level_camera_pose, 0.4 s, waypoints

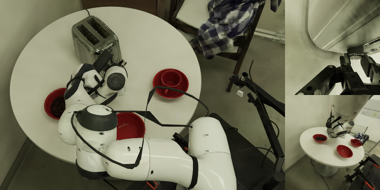R -133 1249 905, -9 72 68, 64 -48 59, 26. Camera 1295, 0 85 52, 100 1 0
R467812476491572568564452559026

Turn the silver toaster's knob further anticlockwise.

R466812476497565576554437556000
